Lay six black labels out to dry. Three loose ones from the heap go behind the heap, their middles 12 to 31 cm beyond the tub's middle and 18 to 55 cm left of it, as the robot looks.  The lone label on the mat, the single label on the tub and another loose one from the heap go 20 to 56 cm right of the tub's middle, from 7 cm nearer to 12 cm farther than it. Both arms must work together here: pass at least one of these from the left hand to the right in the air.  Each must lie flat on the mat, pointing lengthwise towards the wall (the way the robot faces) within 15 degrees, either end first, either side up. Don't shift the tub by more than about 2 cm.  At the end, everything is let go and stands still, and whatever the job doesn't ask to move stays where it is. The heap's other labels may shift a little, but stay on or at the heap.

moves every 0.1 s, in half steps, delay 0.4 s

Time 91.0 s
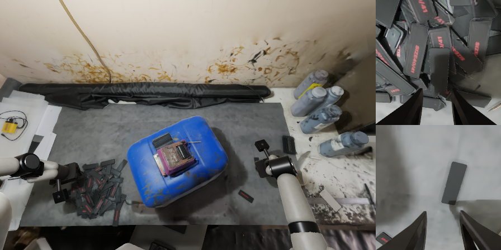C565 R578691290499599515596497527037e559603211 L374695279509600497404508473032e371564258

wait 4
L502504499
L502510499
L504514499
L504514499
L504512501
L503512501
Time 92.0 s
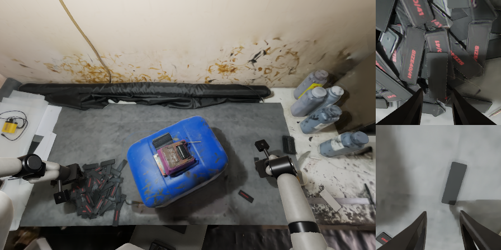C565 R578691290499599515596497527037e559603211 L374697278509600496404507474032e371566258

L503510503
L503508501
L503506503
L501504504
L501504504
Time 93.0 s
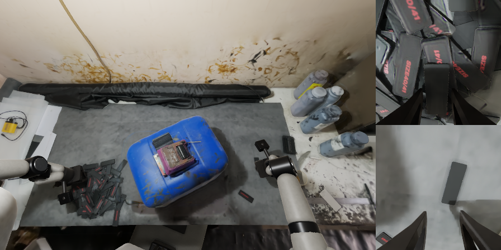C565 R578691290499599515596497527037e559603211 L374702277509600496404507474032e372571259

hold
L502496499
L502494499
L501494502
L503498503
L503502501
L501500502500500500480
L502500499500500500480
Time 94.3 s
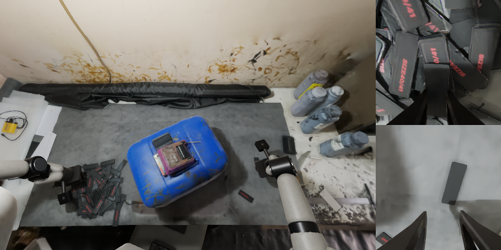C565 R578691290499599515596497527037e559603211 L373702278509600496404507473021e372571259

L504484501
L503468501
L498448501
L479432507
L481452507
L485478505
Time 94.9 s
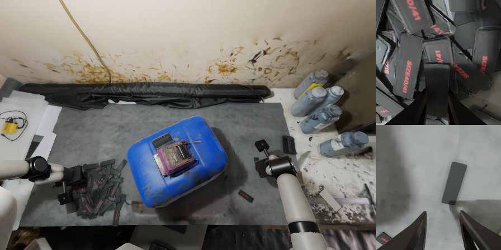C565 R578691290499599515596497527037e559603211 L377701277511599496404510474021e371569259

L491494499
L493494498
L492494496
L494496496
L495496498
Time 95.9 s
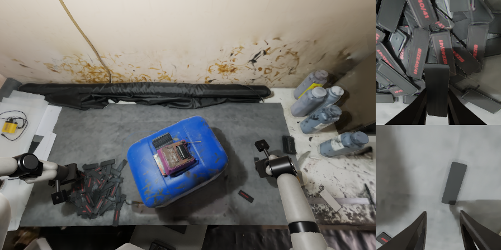C565 R578691290499599515596497527037e560602210 L374693278509600497404508474021e370562257

R490476478495482498500 L508474554499510504490
R497476480497484497500 L509474563504510505490
R500486477497484497500 L510486573504510505490
R494496470497482497500 L511498568499510504490
R489502468497480497500 L515504573499510504490
R493502467497480497500 L519502578499510504490
R491506461495480498500 L516502577498510505490
R490504465495482498500 L517502574499510504490
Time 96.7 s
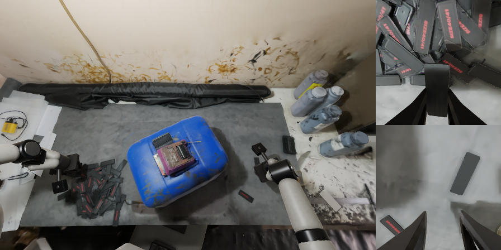C565 R574688284497599511591498541037e563598206 L375689289505600494402503480021e372562260

R491502467497480497500 L520502576508510504490
R488502466497480497500 L520504576511510502490
R490502465495482498500 L517504573513508502490
R490504465495480498500 L519502574515508499490
R491502467497478497500 L522504575516508497490
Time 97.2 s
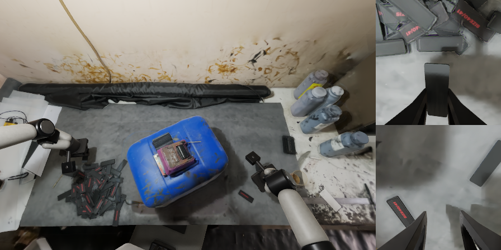C565 R571690276498600508583498556037e565593201 L379690307500600494401499488021e377569267

R491502469497480497500 L522504575518508496490
R491504467496482499500 L523514566516506497490
R490504472497482499500 L520520559514506497490
R492504475497484497500 L519524549514506497490
R494504483497488499500 L517520530509504497490
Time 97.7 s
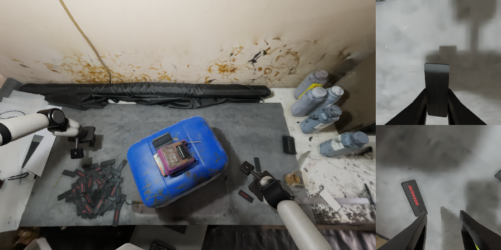C565 R568691267499600503572498570037e567589198 L381690325498600506400499495021e381575271

R497510491498490501500 L512522517
R500516494499492498500 L508524510
R499520492 L508526504
R497520492500498500500 L511524501
R495516498500496500500 L509518501
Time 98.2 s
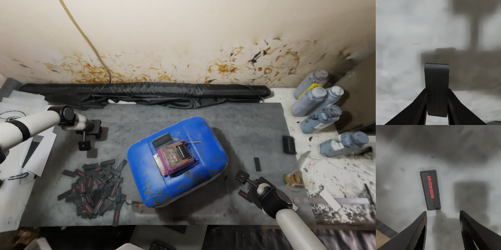C565 R566692262499600501562500578037e567587196 L383694335499599515400499498021e387582274

R499514498 L508514504
R499514498500496500500 L505516502
R499512498 L506514500
R499508498 L508512497499502498518
R498504501 L506506498499502498518
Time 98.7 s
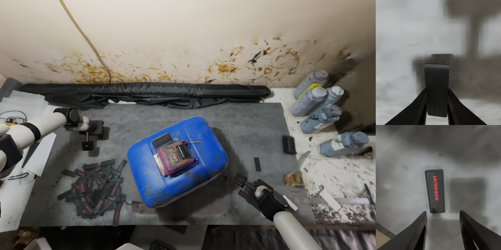C565 R565696260500600500560500580037e567588196 L384699337499599516400499498021e390587276

L504502501501500497514e494504496
L504500499e492502494
L502502495
L495500498
hold
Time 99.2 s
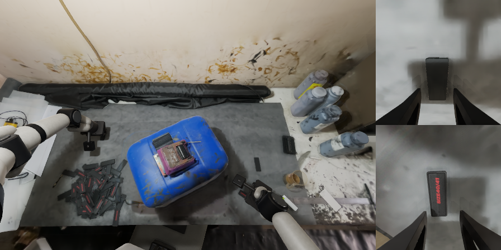C565 R565698260500600500559500581037e567589196 L384701337500599516400500498037e392589276

hold
hold
hold
hold
hold
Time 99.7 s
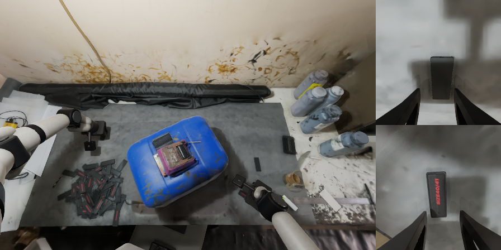C565 R565698260500600500559500581037e566590196 L385701337501599517400501498038e391589276

R498502501
R494508500502496499500
R490512497
R490508497
R494508500502498499500
R497508503
R494512500501496497500
R494508500
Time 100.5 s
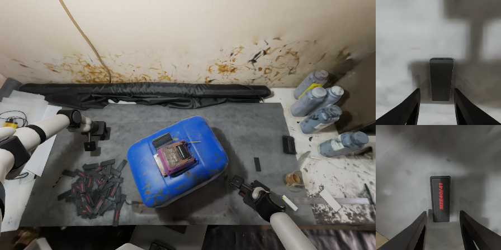C565 R563700259499600499557501582037e566591196 L385701337501599516400501498038e391589276

R496506501
R501504504
R503506501
R501504504
R503504503
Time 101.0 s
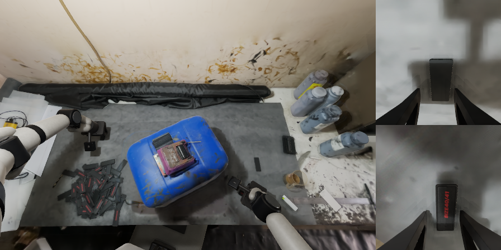C565 R562702259500600500555500583037e565592196 L385701337501599516400501498038e391589276

R503504503
R500500500500500500500
hold
R500498500
R503496501
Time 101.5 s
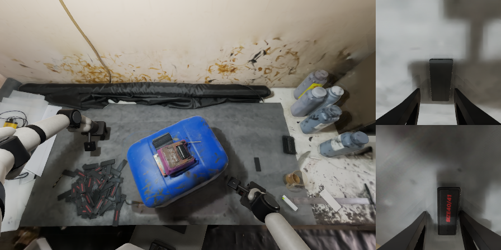C565 R562704259500600499555501583037e565593196 L385701337501599516400501498038e392589276

R502494499
R502492499
R500492500
R502494499
R502496499
R502496499500500500475
R504496499500500500475
R502498499500500500486
R500498500500500500492
R499498503500500500492
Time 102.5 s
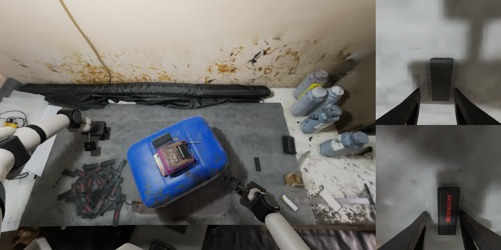C565 R562704259500600499555501583026e565593196 L385701337501599516400501499038e392589276

R500498500500500500492
R499482503
R499468503
R501450497
R509438497
R509458497
R508484497
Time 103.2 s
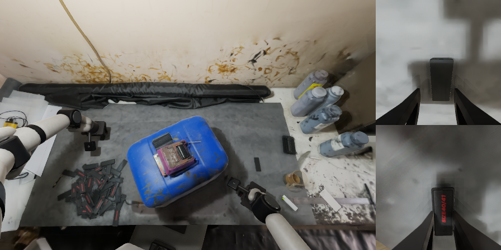C565 R560701259499600500555501584021e565591196 L385701337501599516400501499038e392589276

R502498493
R499500492
R497500492
R497500492
R499500496
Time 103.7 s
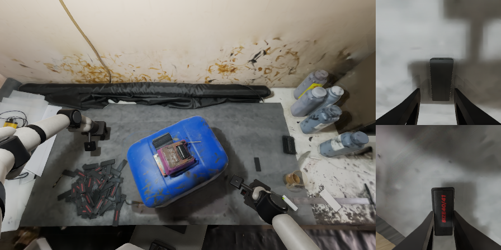C565 R562693260500600501554499584021e568585195 L385701337501599516400501499038e392589276

hold
hold
hold
R504484505500510500490 L499476498498496501500
R508470510500520500490 L501454497498490501500
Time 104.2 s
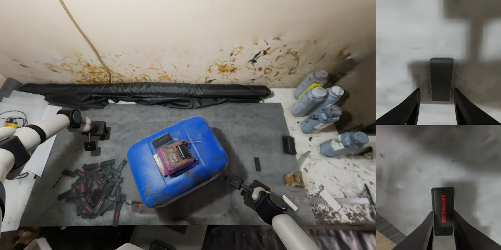C565 R562693259500600500555500584021e568585195 L385701337501599516400501499038e391588276

R518472528502522499490 L497442492498484501500
R530484538503522497490 L490440495500478500500
R530492543504522499490 L490458489499470498500
R522496539503524501490 L492474488499464498500
R522496539502524499490 L497484486497462499500
R523496543502524499490 L499486484497462497500
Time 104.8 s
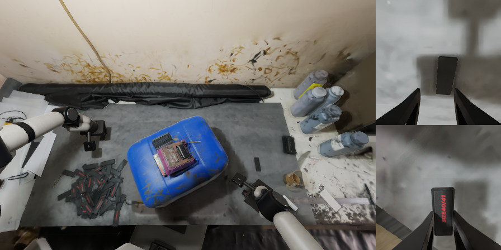C565 R565690262500600498568501574021e567587196 L386693334500599514401502485038e385581273

R518496545503522501490 L500488481497462497500
R518496545502522499490 L497488478497460497500
R513496544500524500490 L498492475497460497500
R509496545503524501490 L498492475497460497500
R507496544503522501490 L500494475497460497500
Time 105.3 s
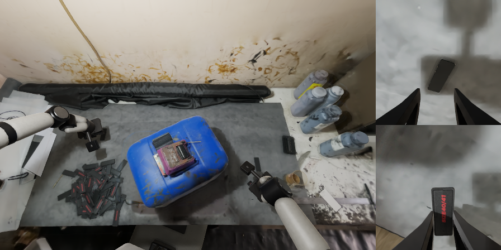C565 R570691269500600499581501558021e565592201 L386691329499599510412504453038e380575270

R508496542502522499490 L501494472495460498500
R504498541504524499490 L500496470495460498500
R501496544504524499490 L500496470495460498500
R501498544504522499490 L501498466495460498500
R500500542504522499490 L503498461493460498500
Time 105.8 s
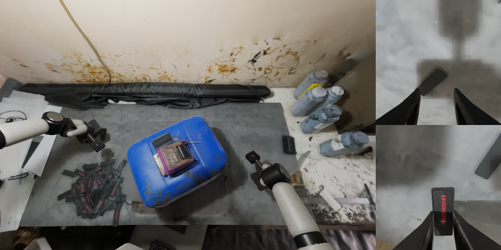C565 R572691277499600498591502541021e561599208 L388690324499600507433505426038e377571267

R501496546505524496490 L506500456492460496500
R501496544503524497490 L508498455492460496500
R497502541503522497490 L507500453493460498500
R500502538502522495490 L508500455495460498500
R501508534501522496490 L511500458495460498500
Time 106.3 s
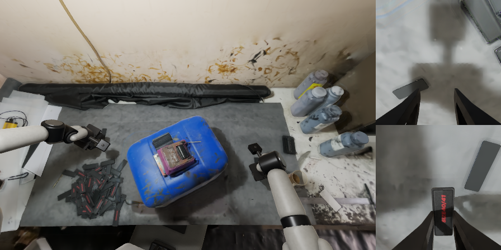C565 R572692285498600499597502523021e556604216 L389690316501600502460502408038e375568265

R500510530501520497490 L508500457495460498500
R501518527503512497490 L509500459495462498500
R502524523503506497490 L507502459495462498500
R501518516 L502502476496476499500
R503508514e496488518 L501510485497486499500
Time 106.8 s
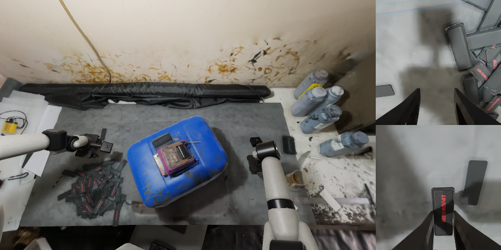C565 R571694292498600500600502504021e550608224 L392691305503600497494497400038e373566263

R509504514e500486517 L501516491499488498500
R510504511 L501520489500488500500
R508506506 L501514496500490500500
R505506509 L502512499500492500500
R505504509 L500512500500492500500
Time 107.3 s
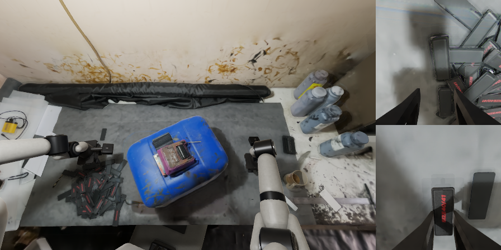C565 R570700294498600500600502500021e546609229 L393694298506600493515492401038e373567262

R507504508501502496490 L501512497500492500500
R508502510 L501510497500492500500
R506500511503500497518 L498504501
R506496511503498497518 L499500504
R509496507503500497514 L499498504
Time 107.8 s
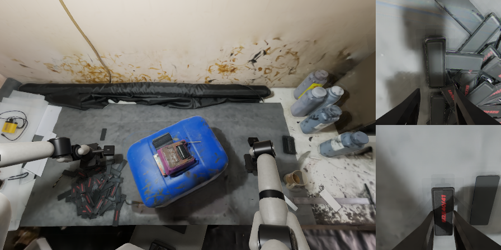C565 R570702293498600499600502500021e545609231 L394697296507599492520491402038e373570262

R508496506 L498498505
R508496506 L498498505
R509494507 L499498504
R506496506 L499498503
R503498503
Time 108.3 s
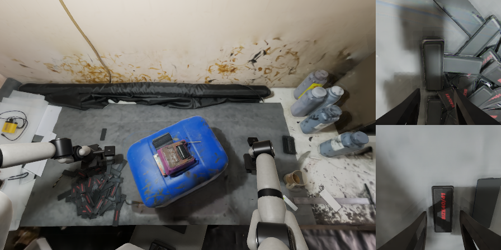C565 R570703294498600500600502500037e544609231 L394698296508599492522491403038e373571262

R501496502
R501496502
hold
L501504502
L503510501
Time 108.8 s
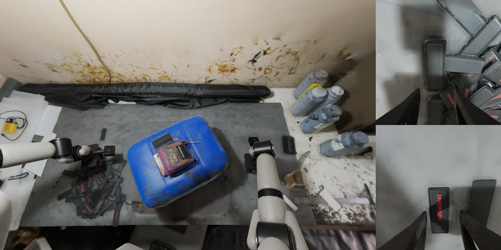C565 R571702294499600501600501500037e544609231 L393698296507599493522491403038e373571262

L502512499
L504512499
L503512501
L503512501501502502500
L502510499
L502508499
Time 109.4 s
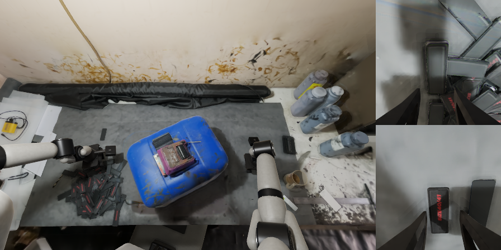C565 R571702294499600501600501500037e544609231 L394700297507599493523491403038e374573263

L500506500
L500506500
L500506500
L500504500
L500504500
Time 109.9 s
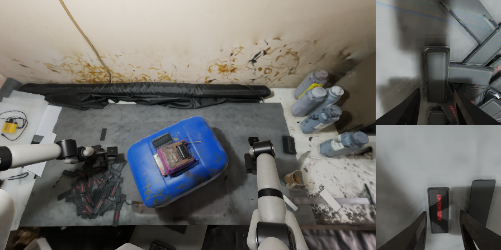C565 R571702294499600501600501500037e544609231 L394703297507600493523491403038e375575263

L500504500
L502506499
L500500500
hold
L499498498
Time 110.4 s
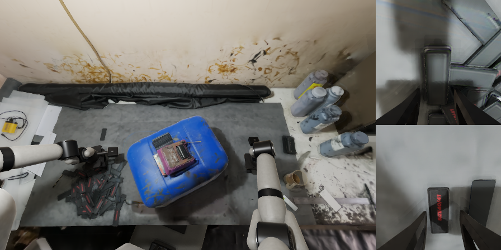C565 R571702294499600501600501500037e544609232 L394704296506600493523491403038e375576263

L499496498
L501496497
L502496499
L502496499
L502498499
L502498499500500500475
L502498499500500500475
L501498497500500500485
L499498498500500500492
L500498500500500500492
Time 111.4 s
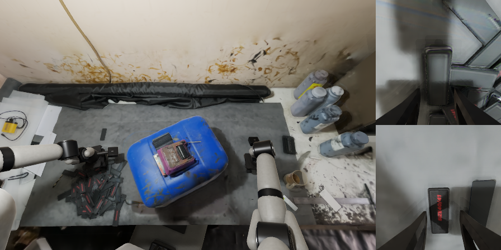C565 R571702294499600501600501500037e544609232 L394704297506600493523492403027e375576263

L498498501500500500492
L498484501
L496468501
L496450501
L496436508
L496456506
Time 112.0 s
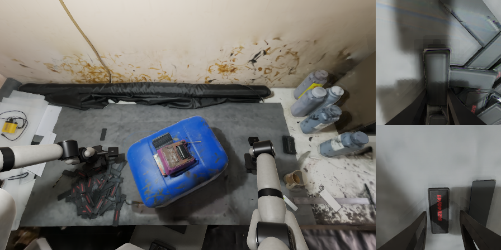C565 R571702294499600501600501500037e544609232 L395703296507600493523492403021e374575263

L494482502
L499496496
L501498496
L501498496
hold
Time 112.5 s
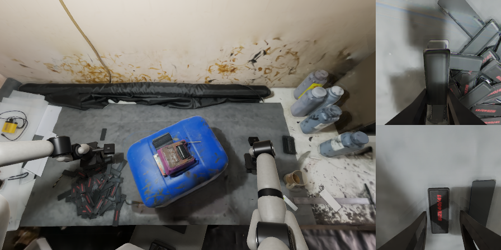C565 R571702294499600501600501500037e544609232 L394693298506600495522494403021e373568262

hold
hold
hold
hold
R498474501503496503500 L504480501499502490490
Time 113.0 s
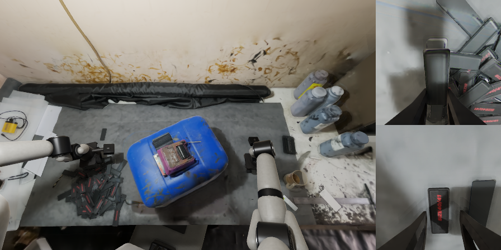C565 R571702294499600501600501500037e546608230 L394693297506600494523492403021e372566261

R497450503508494506500 L510458503497504478490
R499432496510492509500 L520436514499506473490
R497436486508492512500 L530428526499506473490
R485432486513490519500 L545424527500506470490
R477422495517488524500 L546424530500506470490
R477414500519488525500 L542424530501508472490
R475410502521486524500 L542424530501508472490
R468412505522486526500 L545424527501506472490
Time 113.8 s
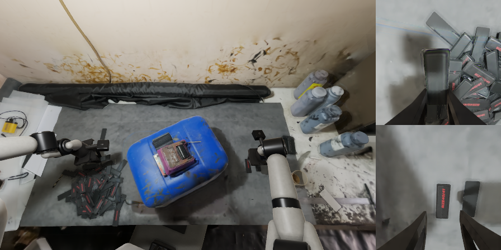C565 R567683299487598515599511510037e554605220 L401679298530595488515483403021e371558259

R466414505520484527500e529464462 L545424525500506470490
R466412505522484526500e526464466 L547426526500508470490
R469408509522486526500 L545428527501508472490
R468410511524486526500 L546432529501506472490
R456418509522484526500 L545434527501506472490
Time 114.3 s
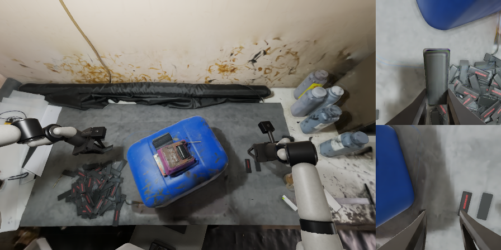C565 R559659302463588531592530526037e562599209 L412662303551584484505478403021e370552257

R445430506522484526505 L552440527501506472490
R442434509524484526505 L560442526500508470490
R434444510525484523500 L566446526500508470490
R427454510528484520500 L568448525500508470490
R424462512528484520500 L567454523501508472490
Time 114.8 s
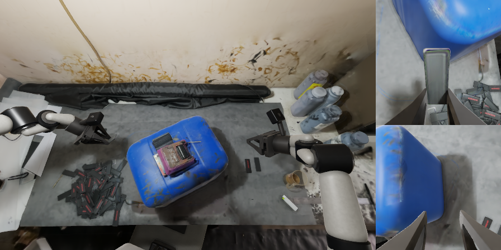C565 R551638306443571541581540543039e565596204 L423649308567571480496476403021e370551257

R423470510526484519500 L565460524502506474490
R441480508520488514500 L548472517502504480490
R441478508519490512500 L548472515502506480490
R433476508522488514500 L553470518501506478490
R437480507522488514500 L552474516502506480490
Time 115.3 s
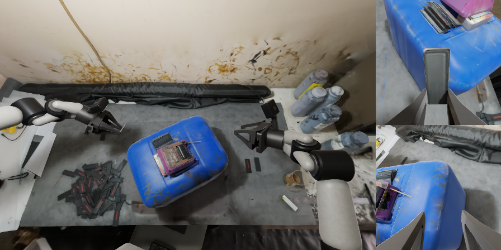C565 R535626309428551547568539562041e562602201 L439637313581553475485477404021e372554260

R437482509520490514500 L553474513500506481490
R433482508522488514500 L556472516499504479490
R437480507519488512500 L552472516502504480490
R439480506519488512500 L551474514501506478490
R434476510524488513500 L552472516500506477490e512544517
